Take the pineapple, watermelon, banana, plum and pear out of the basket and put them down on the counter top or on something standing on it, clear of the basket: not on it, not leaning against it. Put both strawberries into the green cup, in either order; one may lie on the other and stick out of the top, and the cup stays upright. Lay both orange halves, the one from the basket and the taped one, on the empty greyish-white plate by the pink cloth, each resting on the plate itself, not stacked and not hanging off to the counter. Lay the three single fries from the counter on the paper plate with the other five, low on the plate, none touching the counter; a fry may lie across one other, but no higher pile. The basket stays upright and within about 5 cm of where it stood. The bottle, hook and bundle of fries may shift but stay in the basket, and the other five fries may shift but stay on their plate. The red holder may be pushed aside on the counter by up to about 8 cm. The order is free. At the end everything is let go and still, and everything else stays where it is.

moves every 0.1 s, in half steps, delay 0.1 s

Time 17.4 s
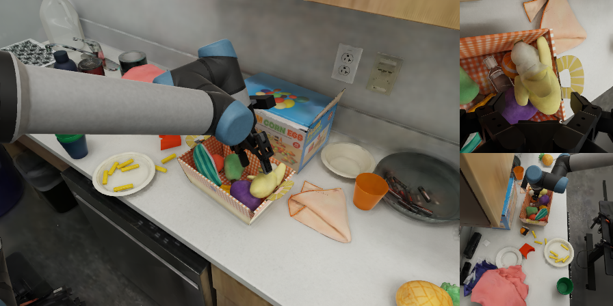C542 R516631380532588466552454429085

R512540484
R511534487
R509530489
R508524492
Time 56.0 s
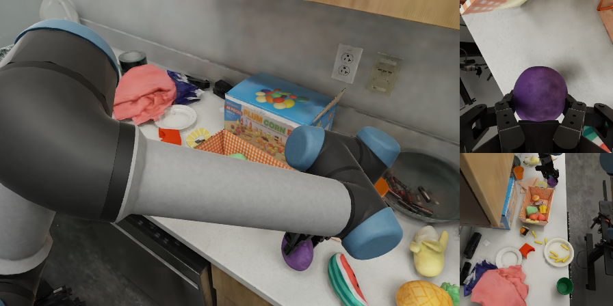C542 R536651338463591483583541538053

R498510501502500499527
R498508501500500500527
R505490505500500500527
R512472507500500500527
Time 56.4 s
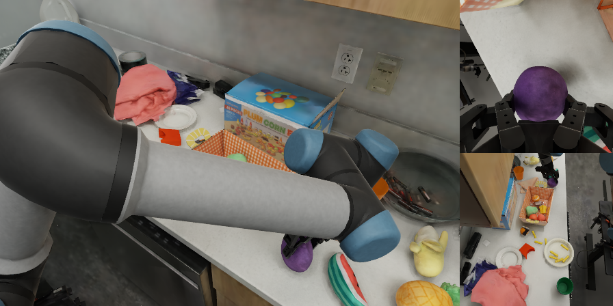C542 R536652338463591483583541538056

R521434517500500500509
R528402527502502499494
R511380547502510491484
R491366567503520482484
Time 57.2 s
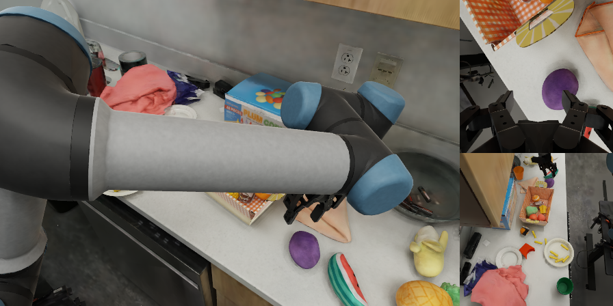C542 R535629349471595489591532528064

R471434545504518484500
R481458530503510489500
R488474518502506493500
R494484510
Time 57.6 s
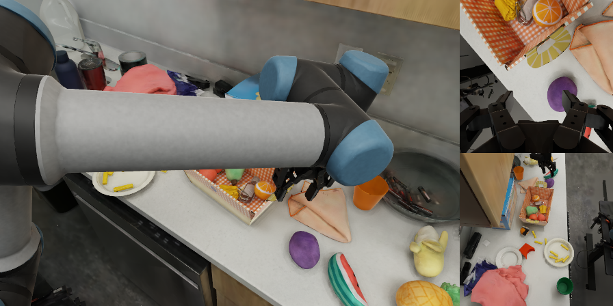C542 R532622354476597492594526522064

R495490505
R497492503
R499494502
R499496502
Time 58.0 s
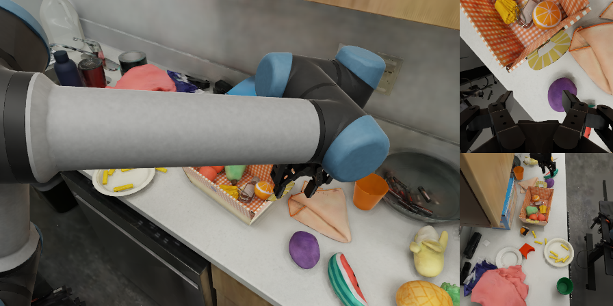C542 R532621355477597492595525521064

hold
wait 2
R497504511499502498500
R485512542498506494500
R463522585496512487500
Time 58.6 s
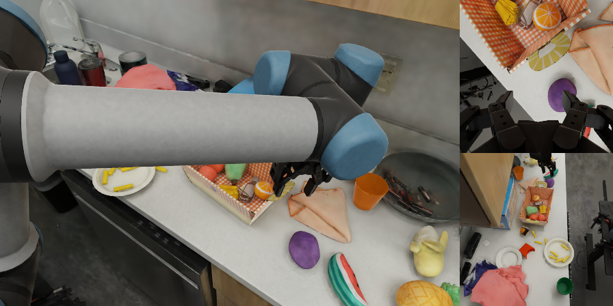C542 R531621356477597493595524521064

R437532632497520480500
R409540673499528473500
R383546698502534468500
R364546706505536467500
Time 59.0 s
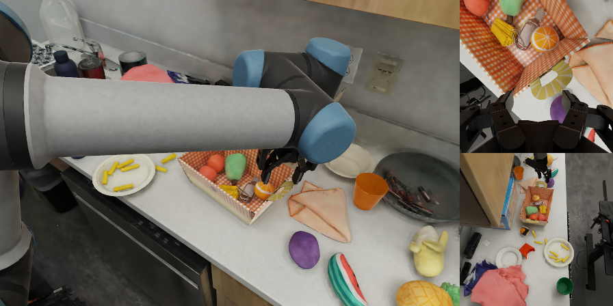C542 R524625372485599493598516512064

R355542696510536470500
R362536669511532474500
R388528627511524480500
R423518583507516488500
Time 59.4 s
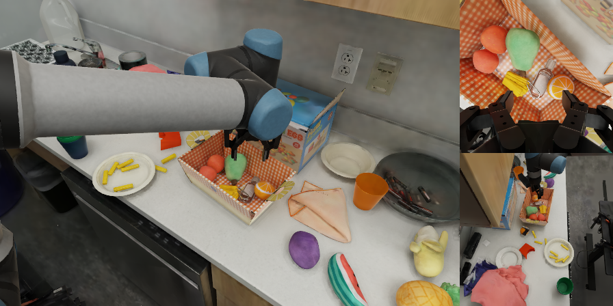C542 R507630395497600498600503499064

R453510548504510493500
R475506523503504497500
R489504511
R495502504
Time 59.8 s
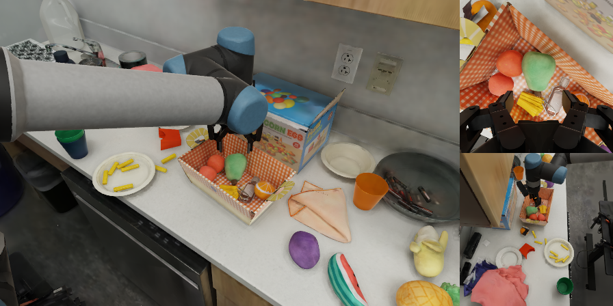C542 R502631400500600500600500495064

hold
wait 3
R502510499500502500500
R503522497
R503532497
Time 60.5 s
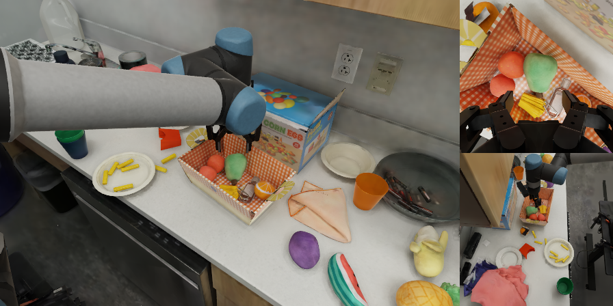C542 R501631401500600501600500495064

R503540497
R503546497
R503550497
R503552497
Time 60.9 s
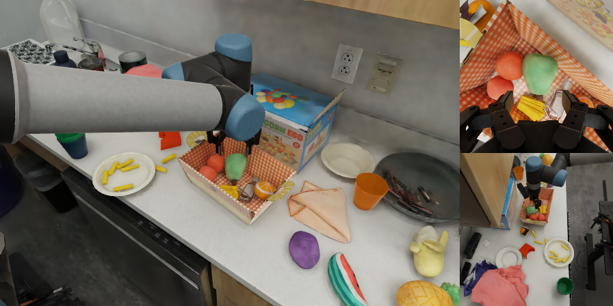C542 R501635400500600501600500494064

R501552498
R501552498
R501552498
R501552498
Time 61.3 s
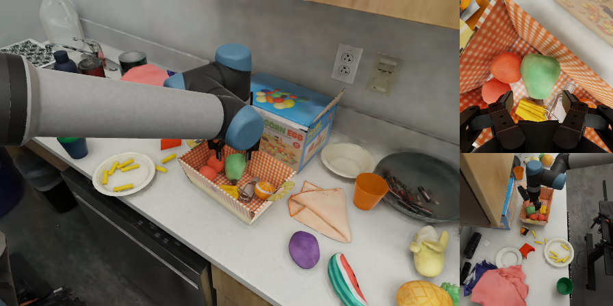C542 R501641400500600501600500494064

R502552499
R502552499
R502554499
R501550498
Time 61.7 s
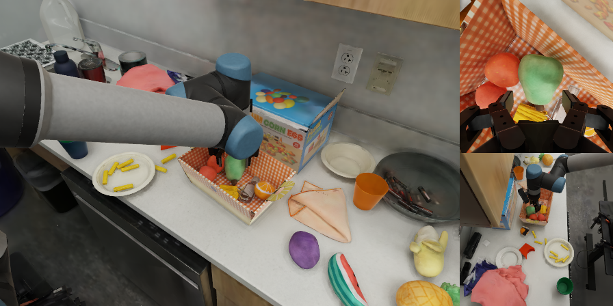C542 R502646401500600501600500494064

R501548498
R501540498
R501536498
R501528498
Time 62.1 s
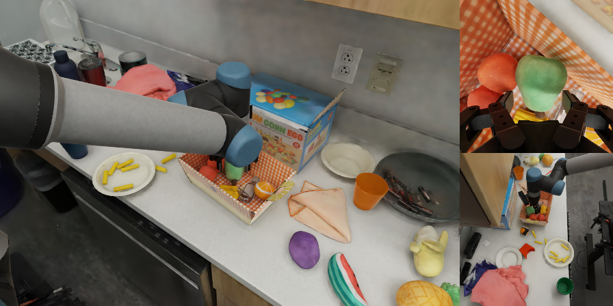C542 R502650401500600501600500494064

R501524498
R501518498
R501516498
R501512498498502501460
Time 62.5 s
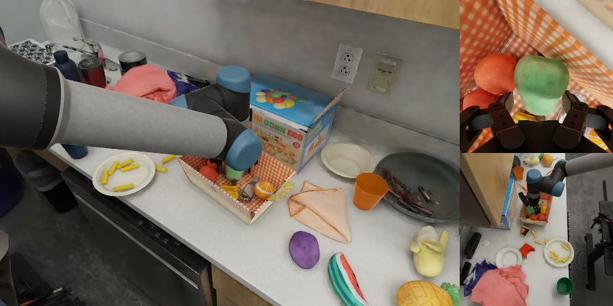C542 R502652401500600501600500494064

R501510498498502501460
R501510498498502501460
R501510498
R499508498498500501460
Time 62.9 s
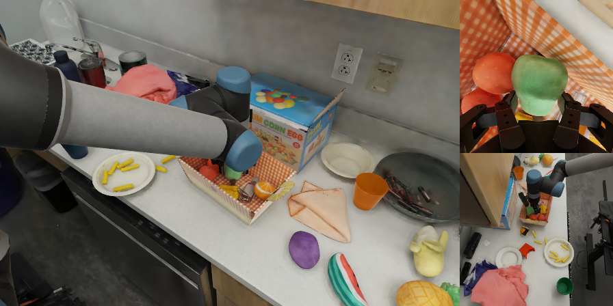C542 R502653400501600501600499493045

R499506498498500501460
R499504498498500501460
R499502498500500500460
hold
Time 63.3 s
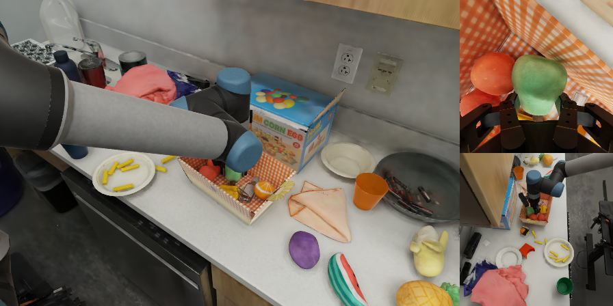C542 R502653400501600500600499493045

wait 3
R499482498
R499464498
R499422498
R500384500
R502350499
R502328499
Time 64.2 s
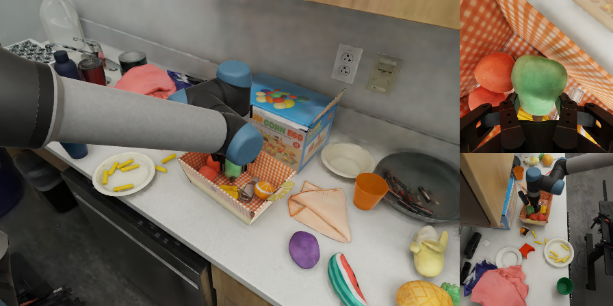C542 R502645400500600500600500493045

R502360499
R503372497503500497490
R507386496507500496490
R516400489519500486490
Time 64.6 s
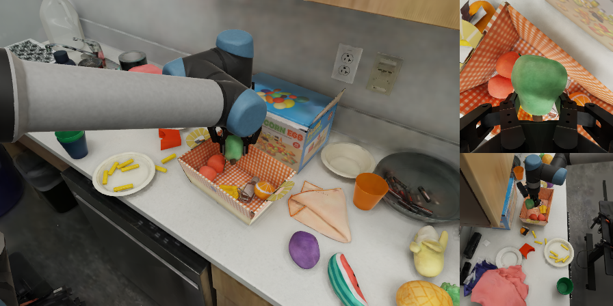C542 R502629400500600500600500493045

R525408485531500479490
R537410475530508479490
R547410466525516485490
R548416464516520491490
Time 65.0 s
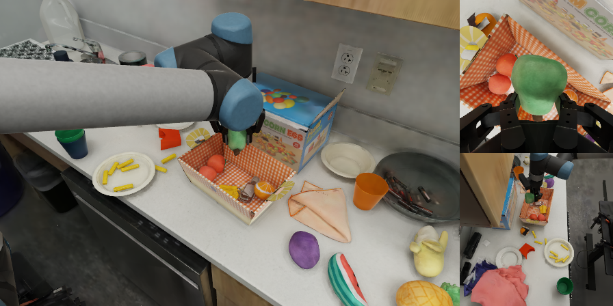C542 R505619398507599510599494491045

R546422464512522497490
R534440474508516498490
R522456481504512499490
R512468490504506499490
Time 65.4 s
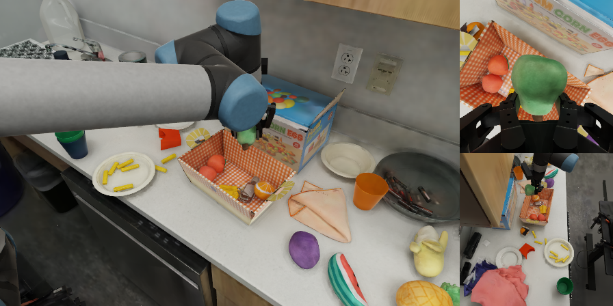C542 R510613394509599513598493483045

R505478495
R501482498
R499484498
R499486498
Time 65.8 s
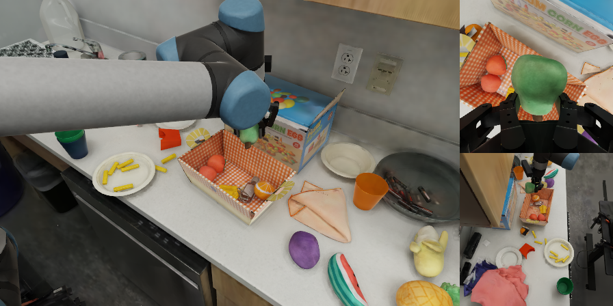C542 R511611394510599514598493482045

R500490500
R500494500
hold
hold
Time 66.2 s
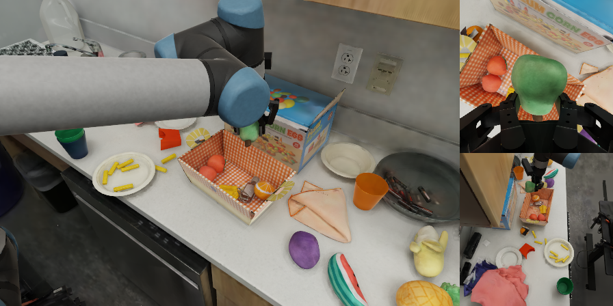C542 R511609394510598515598493481045

hold
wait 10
R523510492498504501490
R583532469495514504490
R667568427491526507490
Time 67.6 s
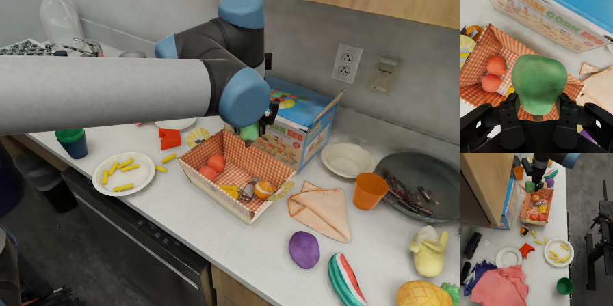C542 R512610393510599514598493481045

R753610372488540510490
R723598382490536509490
R668576404491528507490
R695602365490534509490
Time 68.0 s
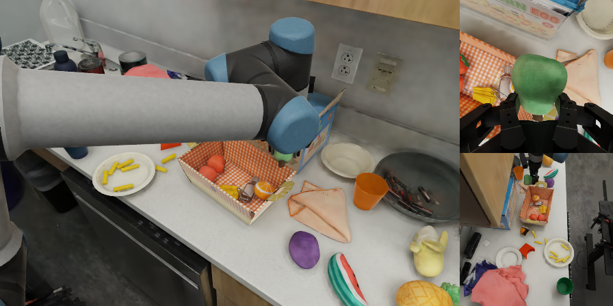C542 R538621381508599509595495468045

R729636314489542511490
R695618336491536511490
R646592368494528508490
R647608343492530510490
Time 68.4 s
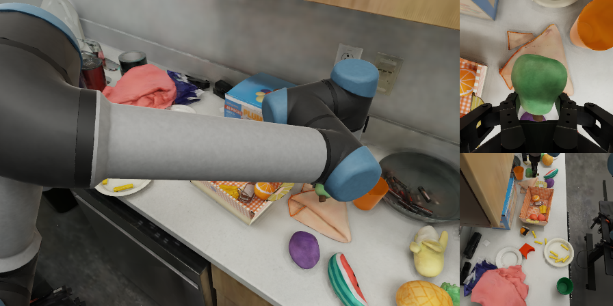C542 R561635364505600504589497455045

R645618327492530510490
R618598355494526510490
R599586369496522507490
R561556413497514505490
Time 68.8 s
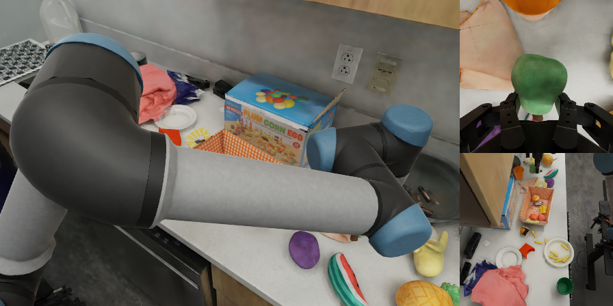C542 R576647347501600501584499445045

R537534446499510502490
R521518469
R510508485
R506502492
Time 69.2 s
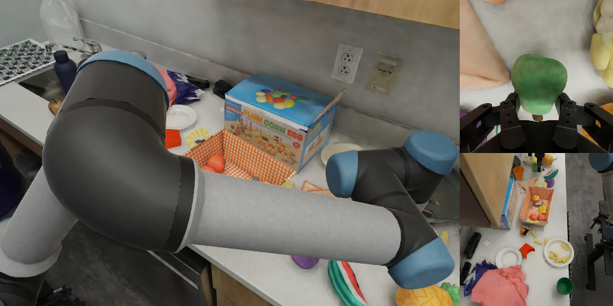C542 R580651340500600500582500442045

R505500495
R503498497
R503498497
hold
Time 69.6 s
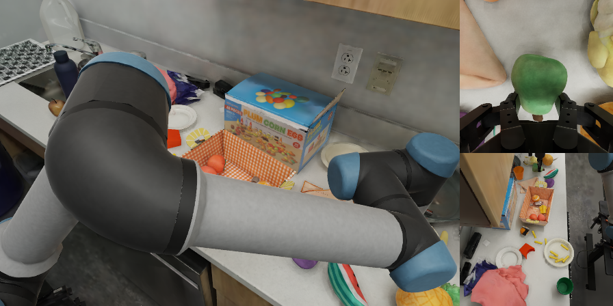C542 R580652340500600500581500442045

hold
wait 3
R498506501
R498512501
R498514501
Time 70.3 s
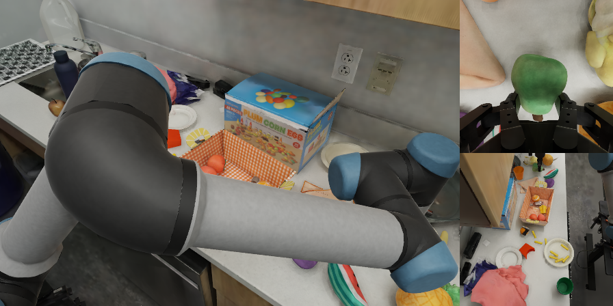C542 R581651340501600500581500442045

R498518501
R498518501
R496518501
R496514501501498502524
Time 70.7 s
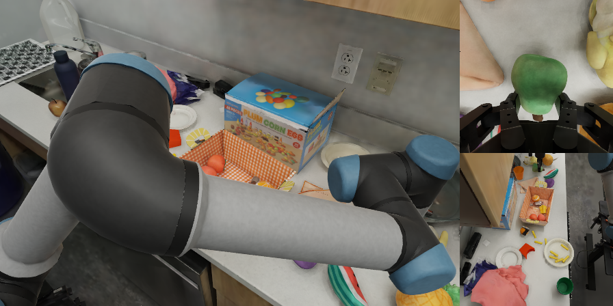C542 R581653340501600500581499442044

R496512501501498502524
R496492501501498502524
R496474501501500502524
R496436501501500502518
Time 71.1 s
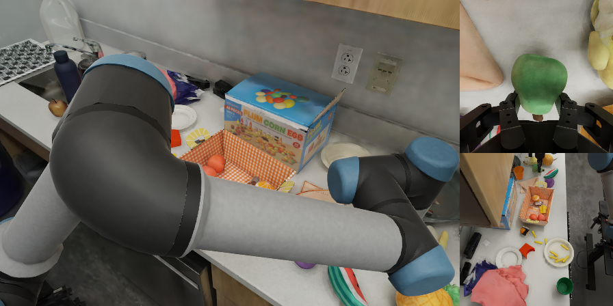C542 R581653340500600500582500442061

R496400501
R486370508501496504500
R475350515502492506500
R456350527503482510500
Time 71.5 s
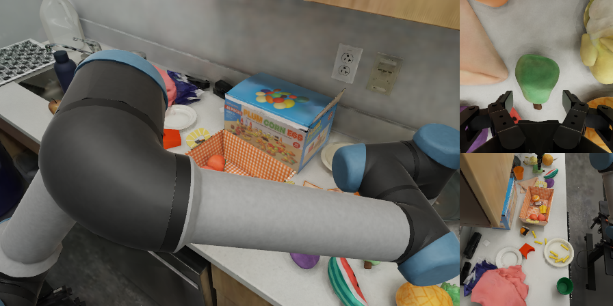C542 R580642340499600500582501443064

R440356537506474513500
R438380538506474513500
R442404537505476511500
R457434526505482509500
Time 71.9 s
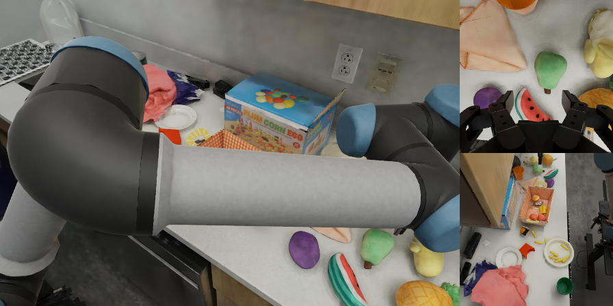C542 R574627343494600502587506451064

R472456518504488505500
R482472511503492503500
R488482508
R491488507
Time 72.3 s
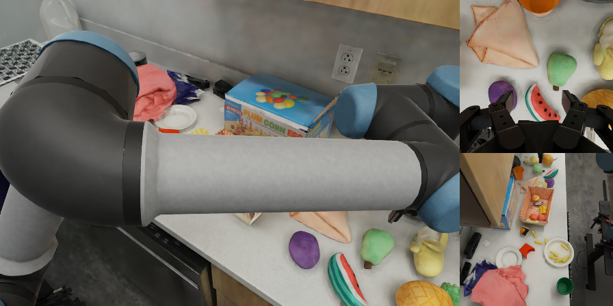C542 R572623345492600502589509455064

R493490506
R495490505
R497494503
R499496502
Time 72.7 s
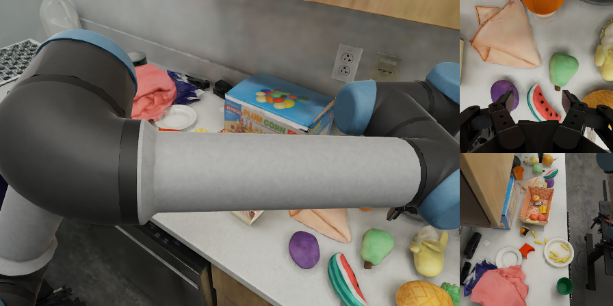C542 R571622346491600503589509456064

hold
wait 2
R483504519
R433506574501492504500
R356512648505482509500
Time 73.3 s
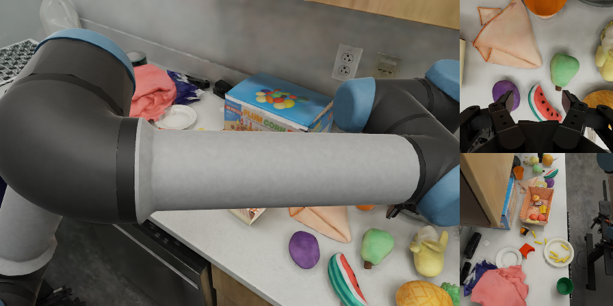C542 R570622347491600503589509456064

R265520715508470514500
R290518687508474512500
R337516637505480509500
R290520647505476511500
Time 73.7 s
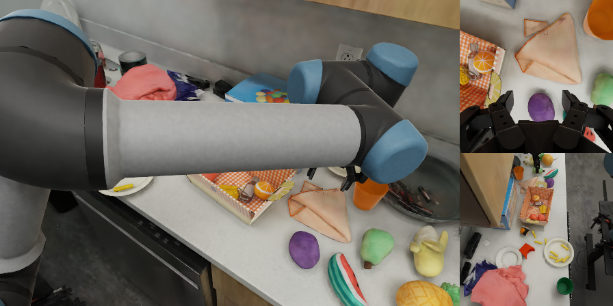C542 R547623369486599505593515466064

R227526661506470515500
R261524635506474513500
R315520597503480510500
R292522589503478512500
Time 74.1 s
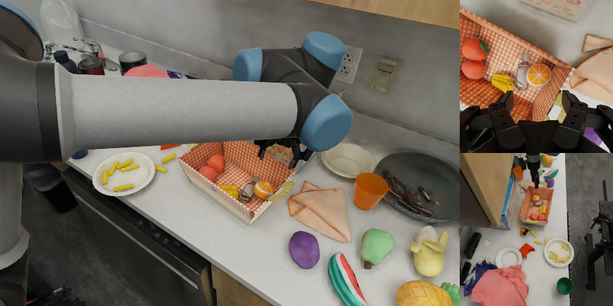C542 R520625386481598505595520476064

R279526580503478512500
R291524570503480512500
R339520549503484510500
R398514528502490506500
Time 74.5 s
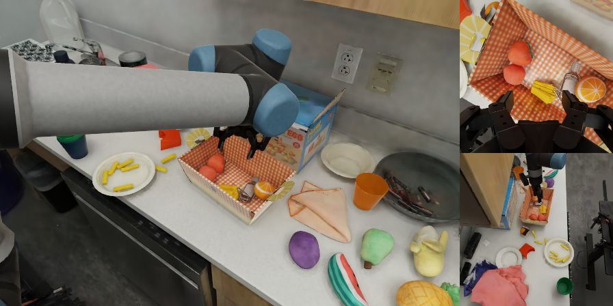C542 R496627395476597504596525484064

R444510514
R472508506
R488506503
R494504502
